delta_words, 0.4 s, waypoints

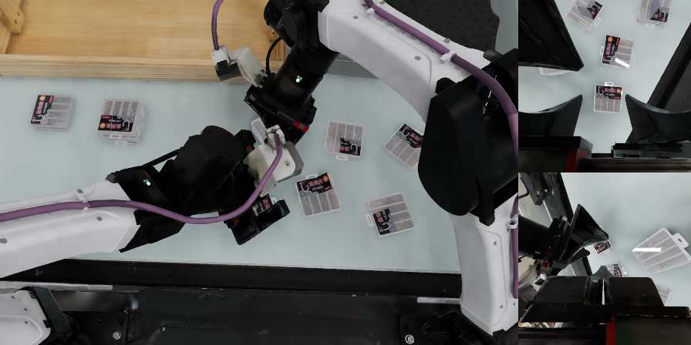R 24 609 274, -47 78 -41, 24 56 79, 0. L -8 656 215, 65 69 32, 41 3 -91, 87. Camera 708, -1 93 36, 100 1 0

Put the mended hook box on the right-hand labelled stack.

R right 24 down 6 away 20 tipnear 1 tipright 2 L left 4 down 24 near 12 tipnear 3 cw 5 tipleft 1 open 1
